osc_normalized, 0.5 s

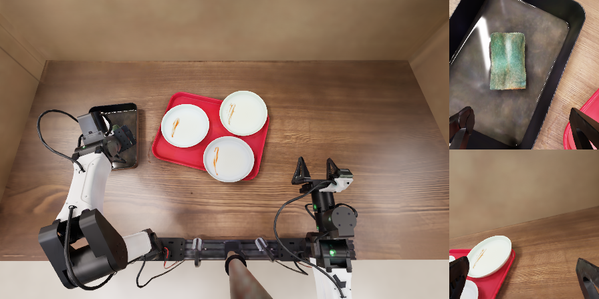R 245 -242 191, 100 3 -1, 3 -96 -27, 93. L 340 383 112, 49 22 -84, 52 -85 8, 82. Camera 29 20 866, 35 0 -94, 0 -100 0

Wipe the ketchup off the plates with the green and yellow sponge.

[0.000, 0.000, 0.000, 0.000, 0.000, 0.000, -1.00, 0.051, 0.075, -0.131, -0.008, 0.120, 0.027, -0.76]
